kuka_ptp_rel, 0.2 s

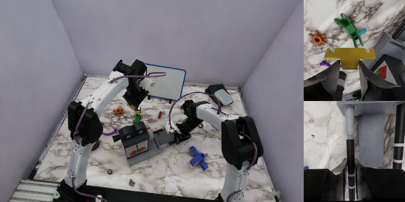R joints 20 116 80 -62 -40 -101, 294 -112 43, -33 56 -76, 88 48 -3, 15. L joints -24 126 128 -76 5 12, 411 122 162, 22 -17 -96, -60 -80 0, 37. Camera -77 5 810, 63 4 -78, 9 -100 3

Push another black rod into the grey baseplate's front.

R: PTP_REL {A1 -0.06, A2 -0.08, A3 -0.14, A4 0.11, A5 0.08, A6 -0.03}
R: GRIP(0.0)
L: GRIP(20.4)
